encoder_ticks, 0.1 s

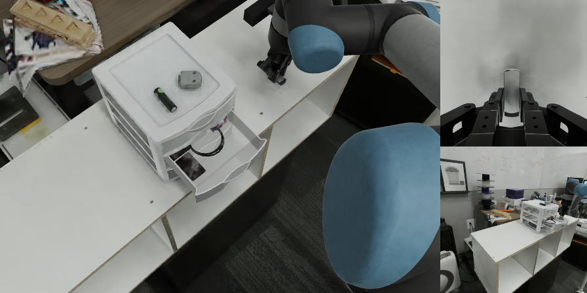R joints -217 -52 82 -121 -88 -40, 650 -319 44, 5 1 -100, 4 -100 -1, 16. Camera 316 141 785, 34 -30 -89, -65 -76 1
-426,1458,2976,667,1047,1594,16

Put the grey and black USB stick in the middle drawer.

-426,1454,2975,667,1047,1594,0
